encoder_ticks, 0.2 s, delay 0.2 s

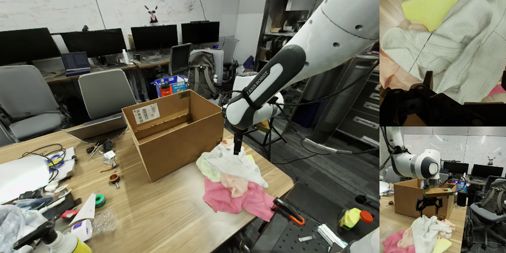R joints -12 9 -3 -141 -2 151 -50, 463 -128 162, 0 -2 -100, -58 81 -1, 83. Camera 177 342 677, 65 -48 -59, -63 -78 -6
1908,2145,2011,440,2021,3761,1481,83

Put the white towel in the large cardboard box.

1895,2168,2017,457,2052,3763,1421,83
